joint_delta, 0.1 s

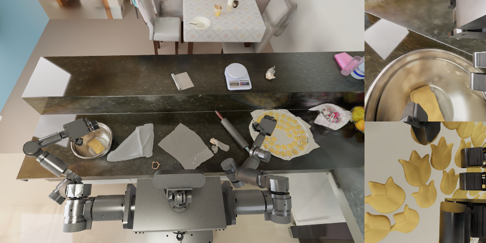R joints -64 112 -32 79 112 -19 16, 550 -632 31, 20 -20 -96, -40 87 -27, 38, tips -59 -67 136, -68 -114 135, -44 -130 133, -6 -90 63. L joints -103 -51 -144 80 -94 -113 -82, 455 558 195, 13 35 -93, 87 -49 -6, 75, tips -58 71 137, -72 152 129, -52 182 130, -11 105 32. Camera -102 6 1257, 50 -3 -86, -4 -100 2

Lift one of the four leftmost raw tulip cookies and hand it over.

R484511469536483526534504t500501501m500500500 L501501503497501499503501t500500500i500500500m500499500r500500500
